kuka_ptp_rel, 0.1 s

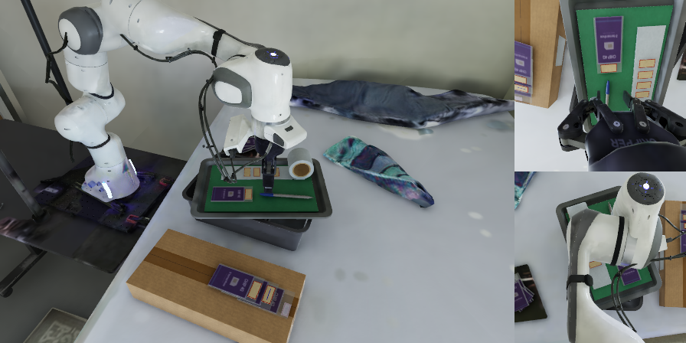R joints 2 17 -11 -95 5 112 -27, 639 -83 172, -1 2 -100, -26 97 3, 53. Camera 805 -671 714, -25 73 -64, 95 32 0

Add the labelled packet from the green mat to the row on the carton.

PTP_REL {A1 -0.09, A2 -1.72, A3 -0.17, A4 -2.44, A5 -0.41, A6 0.73, A7 -0.36}
GRIP(67.4)
